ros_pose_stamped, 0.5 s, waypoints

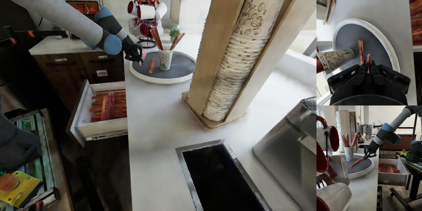R 667 121 64, 49 -30 -82, -60 56 -56, 4. Camera 271 -527 403, 47 56 -68, 78 -63 2
pose: {position: {x: 0.6666, y: 0.1213, z: 0.0641}, orientation: {x: -0.396, y: 0.868, z: -0.249, w: 0.168}}
gripper: {position: 0.0045}

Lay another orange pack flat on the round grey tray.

pose: {position: {x: 0.6690, y: 0.1227, z: 0.0616}, orientation: {x: -0.397, y: 0.869, z: -0.246, w: 0.165}}
gripper: {position: 0.0019}
